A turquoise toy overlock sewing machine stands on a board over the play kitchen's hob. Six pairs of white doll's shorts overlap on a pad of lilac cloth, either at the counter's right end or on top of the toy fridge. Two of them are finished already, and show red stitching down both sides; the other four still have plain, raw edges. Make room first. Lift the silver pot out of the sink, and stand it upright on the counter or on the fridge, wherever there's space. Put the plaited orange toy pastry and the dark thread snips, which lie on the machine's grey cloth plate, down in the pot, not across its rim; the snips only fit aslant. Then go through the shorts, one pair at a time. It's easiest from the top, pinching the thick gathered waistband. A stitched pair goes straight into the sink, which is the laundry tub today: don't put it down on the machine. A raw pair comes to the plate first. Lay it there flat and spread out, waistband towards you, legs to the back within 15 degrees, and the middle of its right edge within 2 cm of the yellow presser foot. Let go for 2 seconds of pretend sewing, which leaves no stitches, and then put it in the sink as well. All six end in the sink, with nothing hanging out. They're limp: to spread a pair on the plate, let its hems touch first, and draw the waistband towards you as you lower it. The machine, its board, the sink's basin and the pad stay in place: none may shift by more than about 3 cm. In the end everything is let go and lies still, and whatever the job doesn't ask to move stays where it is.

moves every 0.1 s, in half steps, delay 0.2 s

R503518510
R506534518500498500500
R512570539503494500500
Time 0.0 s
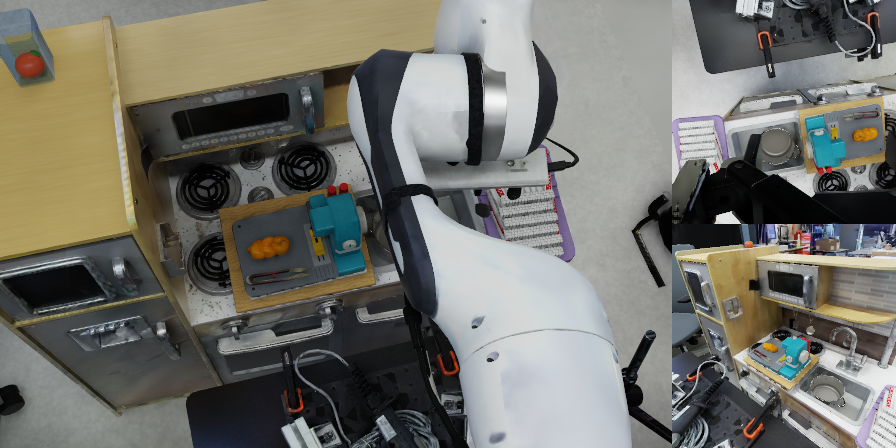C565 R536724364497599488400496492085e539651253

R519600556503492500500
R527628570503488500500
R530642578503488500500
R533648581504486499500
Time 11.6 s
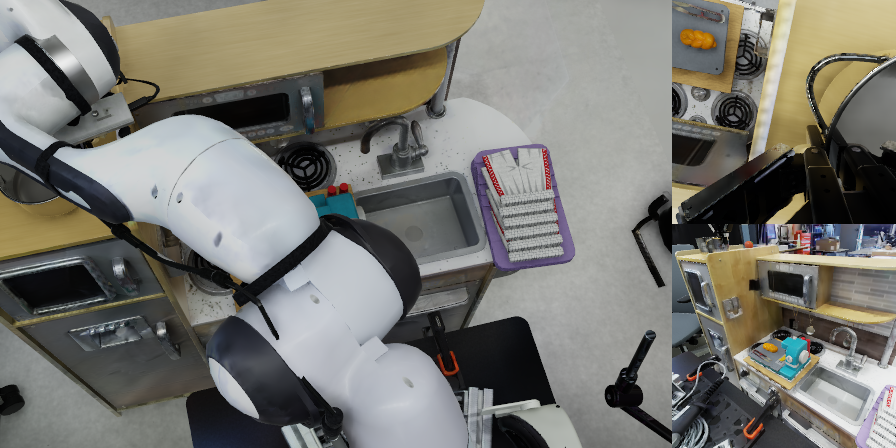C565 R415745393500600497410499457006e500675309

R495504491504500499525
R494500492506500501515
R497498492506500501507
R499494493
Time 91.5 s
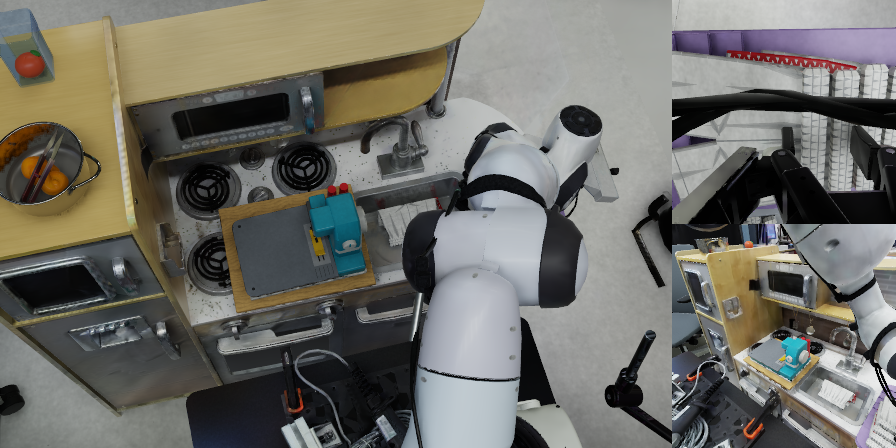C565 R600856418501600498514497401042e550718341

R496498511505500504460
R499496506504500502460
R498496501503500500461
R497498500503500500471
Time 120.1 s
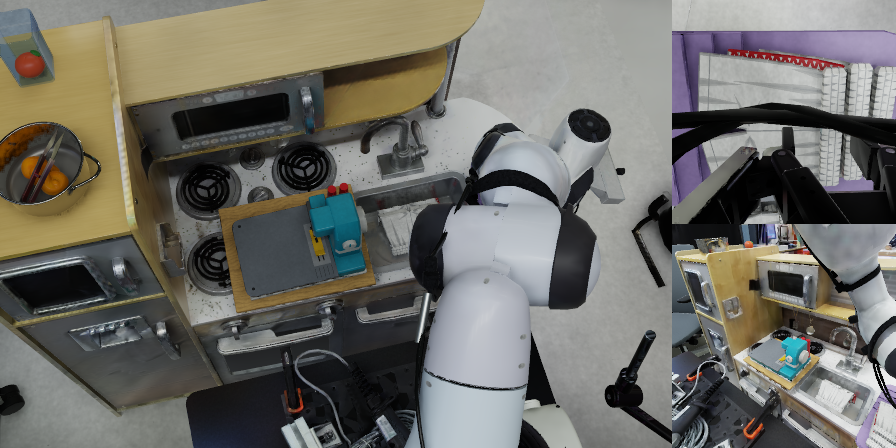C565 R601849416500600502516502401042e551710339

R494498492
R498504497
R501506502
R505504504
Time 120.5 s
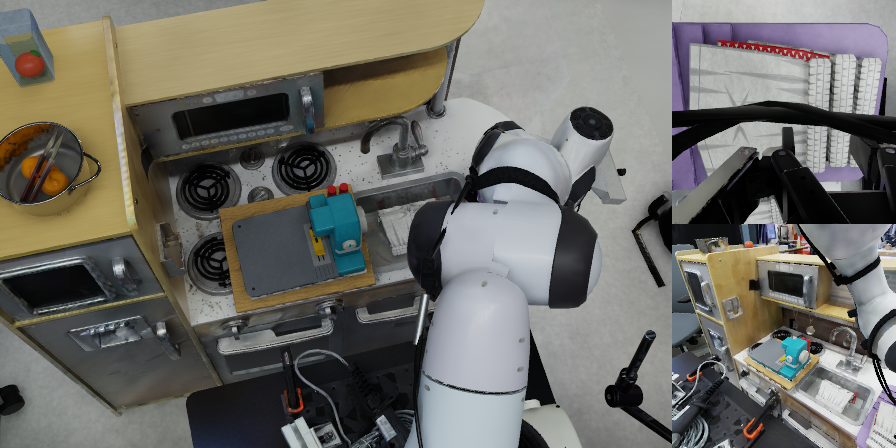C565 R599847414499600500516500401042e550707338

R506504505
R505504506
R502504506
R502504506
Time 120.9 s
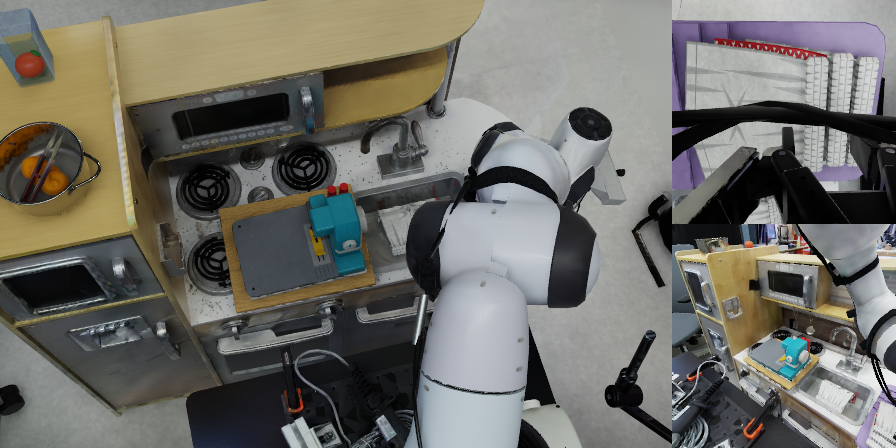C565 R600848414500600500516500401042e550707339

R502504506
R502504506
R502504506
R502504506
R502504506
R501504504
R502504503
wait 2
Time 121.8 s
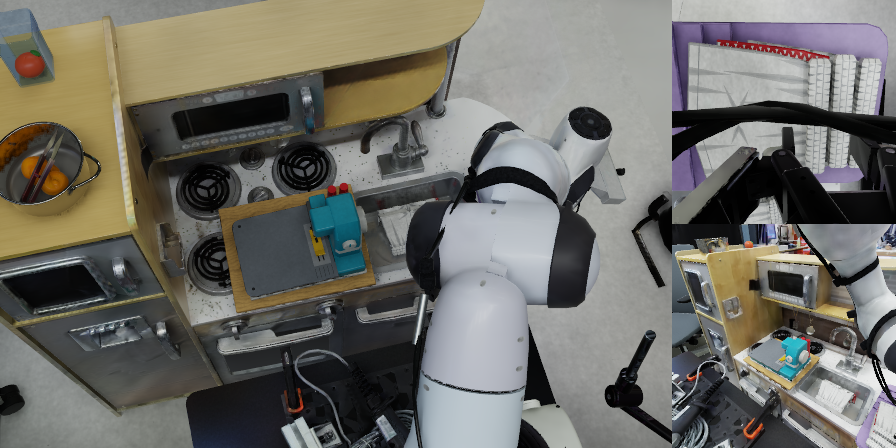C565 R600848414500600500517500401042e550708339

hold
hold
hold
hold
hold
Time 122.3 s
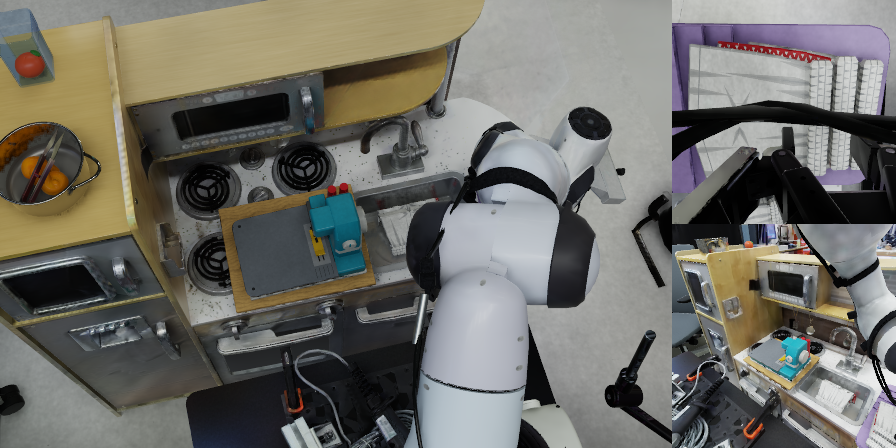C565 R600848415500600500516500401042e550709339

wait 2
R499516498
R499532496
R499542496
R500548500
R499544506
R500540510
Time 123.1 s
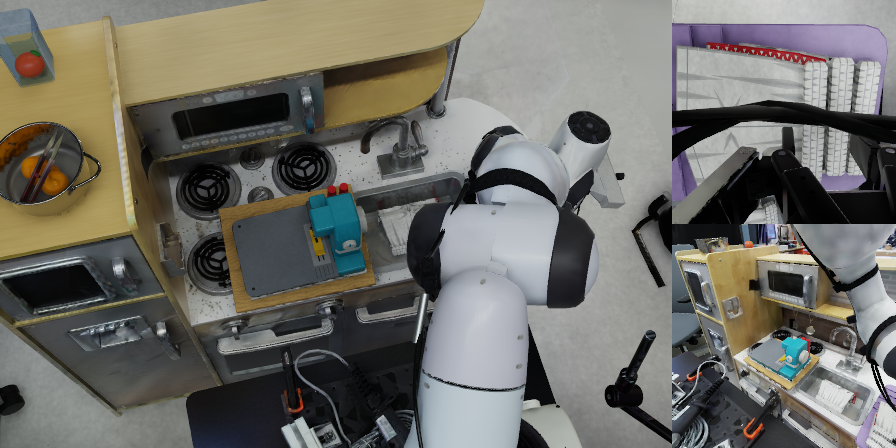C565 R600852413500600498516498401042e551711339

R500528513
R500518513
R500508513507500499500
R500504513507500499500
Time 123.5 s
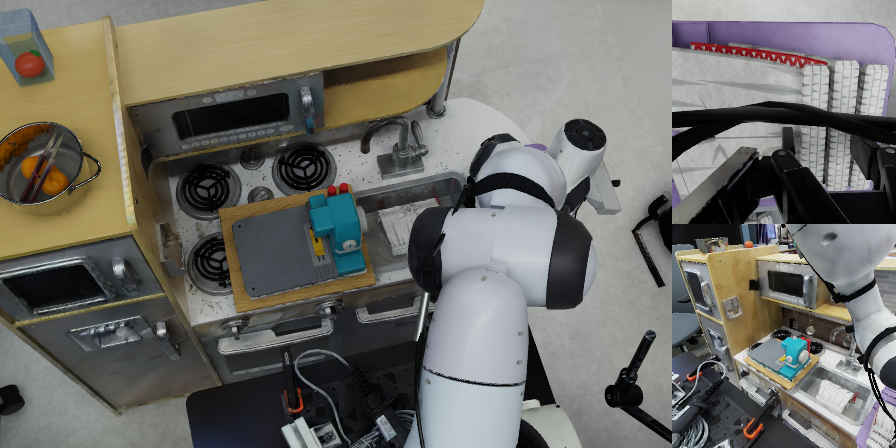C565 R600857412500600497517497401042e551714340

R499502511
R498502507
R498502504
hold
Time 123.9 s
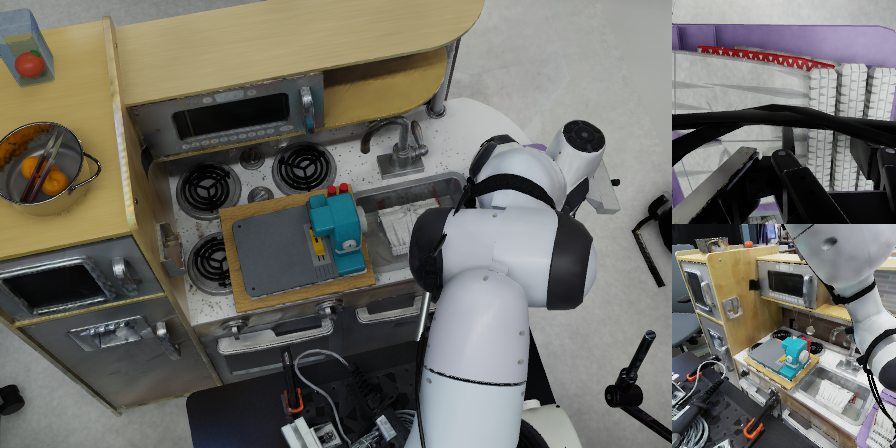C565 R601857414500600500516500401042e552715340

hold
hold
hold
hold
